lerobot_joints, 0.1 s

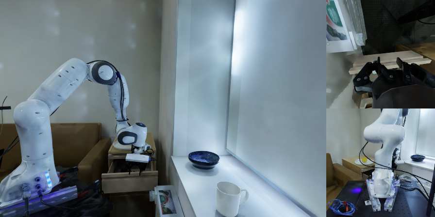R joints -21 41 8 -129 17 167 -72, 475 -95 157, -1 17 -99, -63 77 14, 60. Camera -207 -845 719, 79 60 -13, 61 -80 0
{"j1.pos": -21.3, "j2.pos": 41.4, "j3.pos": 7.7, "j4.pos": -129.0, "j5.pos": 16.7, "j6.pos": 166.6, "j7.pos": -72.2, "grip.pos": 71}

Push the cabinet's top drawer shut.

{"j1.pos": -24.5, "j2.pos": 51.5, "j3.pos": 9.6, "j4.pos": -120.6, "j5.pos": 14.0, "j6.pos": 168.2, "j7.pos": -78.7, "grip.pos": 71}
